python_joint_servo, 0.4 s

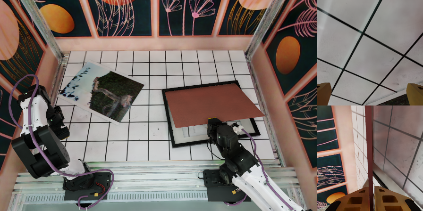R joints 33 18 12 -20 20 100, 223 -240 129, 90 13 -42, -42 -6 -91, 3. L joints 29 83 63 -69 1 -91, 213 417 111, 1 -1 -100, 87 48 0, 78. Camera -165 1 948, 50 -1 -87, -2 -100 0
right.servo_j([0.578, 0.315, 0.201, -0.354, 0.357, 1.747])
right.gripper.move(0.003)
left.servo_j([0.499, 1.449, 1.098, -1.209, 0.014, -1.586])
left.gripper.move(0.078)

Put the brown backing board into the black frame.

right.servo_j([0.535, 0.389, 0.189, -0.274, 0.325, 1.733])
right.gripper.move(0.000)
left.gripper.move(0.080)
